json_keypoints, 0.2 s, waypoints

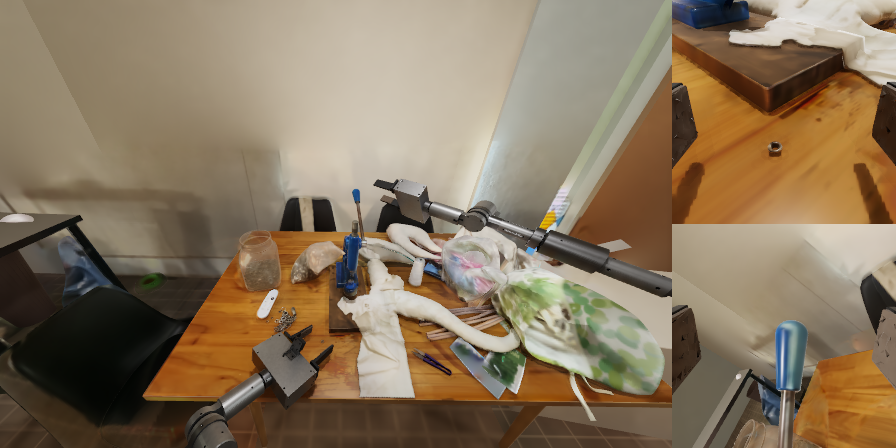R 783 -161 359, 73 69 1, 41 -43 -81, 78. L 443 48 39, 70 -66 -25, -69 -73 0, 78. Base. Camera 75 1 632, 87 0 -50, 0 -100 1
{"right": {"points": [696.0, -243.3, 357.6, 762.9, -139.9, 398.0, 803.4, -181.6, 319.1]}, "left": {"points": [358.4, 128.2, 69.4, 409.2, 12.8, 39.3, 476.3, 84.0, 38.9]}, "base": [0.0, 0.0, 0.000]}

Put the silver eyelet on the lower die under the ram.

{"right": {"points": [696.4, -243.7, 358.0, 762.7, -139.9, 398.3, 803.2, -181.3, 319.3]}, "left": {"points": [360.8, 128.5, 66.6, 430.3, 32.9, 36.4, 460.0, 64.4, 36.2]}, "base": [-0.2, 0.0, 0.000]}
